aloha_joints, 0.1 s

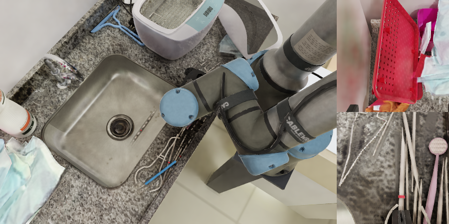R joints -35 -73 -153 -64 73 143, 260 -305 135, 4 -47 -88, -100 -9 0, 5. L joints -45 -53 -111 -85 71 41, 372 364 538, 50 0 -87, 0 -100 0, 88. Camera 157 4 874, 20 -30 -93, -83 -55 0
[-0.784, -0.920, -1.936, -1.478, 1.238, 0.712, 1.00, -0.609, -1.279, -2.676, -1.116, 1.269, 2.498, 0.05]

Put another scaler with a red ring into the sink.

[-0.784, -0.920, -1.936, -1.478, 1.238, 0.712, 1.00, -0.609, -1.263, -2.669, -1.139, 1.270, 2.498, 0.00]
